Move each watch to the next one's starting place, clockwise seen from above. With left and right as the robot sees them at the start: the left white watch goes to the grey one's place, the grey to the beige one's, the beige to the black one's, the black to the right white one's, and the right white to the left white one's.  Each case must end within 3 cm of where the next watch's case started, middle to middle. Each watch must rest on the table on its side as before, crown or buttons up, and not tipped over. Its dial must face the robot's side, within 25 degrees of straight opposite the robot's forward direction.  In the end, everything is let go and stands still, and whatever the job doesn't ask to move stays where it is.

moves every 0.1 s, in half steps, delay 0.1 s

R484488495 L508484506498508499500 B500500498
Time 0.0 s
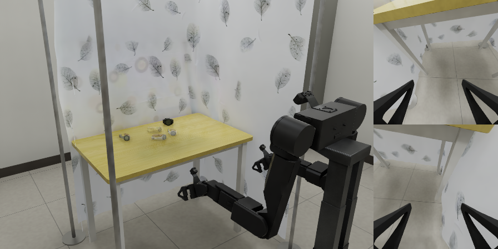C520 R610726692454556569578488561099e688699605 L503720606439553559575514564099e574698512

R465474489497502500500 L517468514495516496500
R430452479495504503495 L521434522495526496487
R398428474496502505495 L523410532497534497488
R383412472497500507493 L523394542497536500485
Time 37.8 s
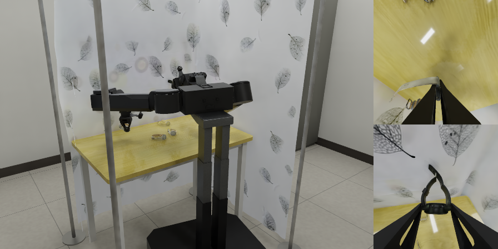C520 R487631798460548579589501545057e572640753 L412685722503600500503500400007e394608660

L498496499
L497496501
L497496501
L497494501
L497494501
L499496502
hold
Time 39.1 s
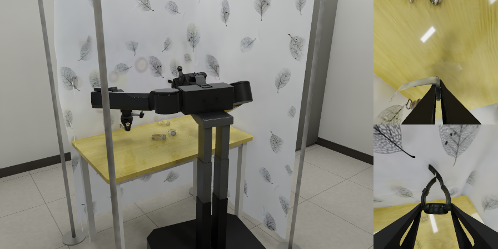C520 R486631798460548579589501545057e572640753 L415684725503600500509500400007e395605662

L561502552499488502494
L558500549499486502494
L557500551500484500494
L561500552500486500494
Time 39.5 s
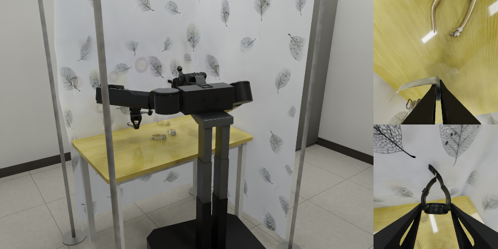C520 R486631798460548579589501545057e571640753 L427684734503600501521500402007e400603672

L539500533500492500494
L539500533499492502494
L546500542499484502494
L565500554500486500494
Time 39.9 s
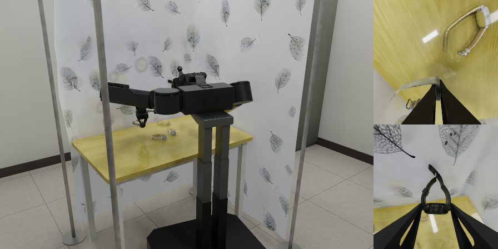C520 R486631798460548579589501545057e572640753 L435684741502600501530500405007e405603680

L550498537
L542500534500492500494
L544500541500482500494
L564502551500484500494
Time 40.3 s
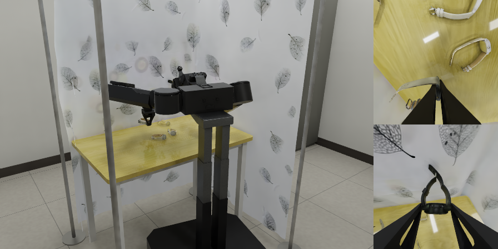C520 R486631798460548579589501545057e572640753 L444683748502600501539500408007e410603687

L552504532
L548510530499492497494
L547512538499482497494
L547516534498486499494
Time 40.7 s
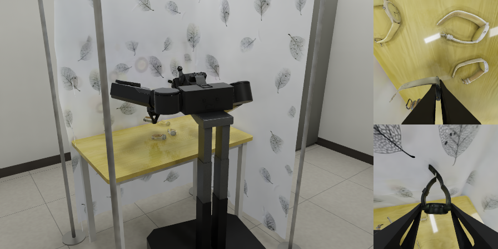C520 R487631798460548579589501545057e572640753 L452683756501600502547501412007e416604694

L546538519
L530556512
L515564506
L512560503
